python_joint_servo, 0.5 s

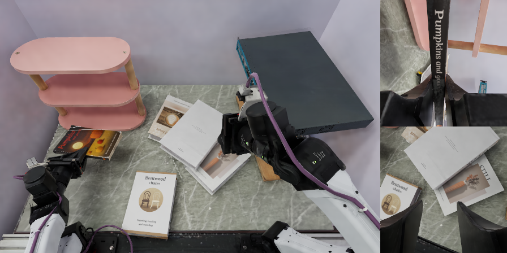R joints 38 61 81 -55 11 20, 235 -145 327, 75 35 -56, 31 -94 -18, 45. L joints 25 42 10 15 21 -80, 286 335 149, 96 5 -27, 27 -5 96, 13. Camera -89 -44 844, 57 1 -82, 0 -100 -1
right.servo_j([0.661, 1.069, 1.408, -0.952, 0.185, 0.346])
right.gripper.move(0.045)
left.servo_j([0.444, 0.730, 0.170, 0.262, 0.371, -1.392])
left.gripper.move(0.013)

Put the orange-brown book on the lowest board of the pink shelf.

right.gripper.move(0.046)
left.servo_j([0.516, 1.039, 0.132, 0.728, 0.300, -1.459])
left.gripper.move(0.000)
